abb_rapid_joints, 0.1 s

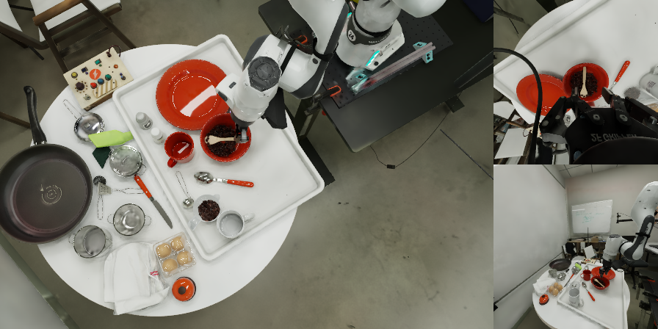R joints 8 15 -5 -148 -30 172 59, 473 48 139, 17 -8 -98, 43 90 0, 60. Camera 626 363 1158, -12 -19 -97, -86 51 0
MoveAbsJ [8.5,14.8,-5.0,-147.9,-29.9,172.1,58.7], vmax, fine, tool0;
g_MoveTo 60.2;

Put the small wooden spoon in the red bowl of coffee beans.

MoveAbsJ [8.1,14.3,-4.6,-148.2,-29.4,171.8,57.8], vmax, fine, tool0;
g_MoveTo 59.9;
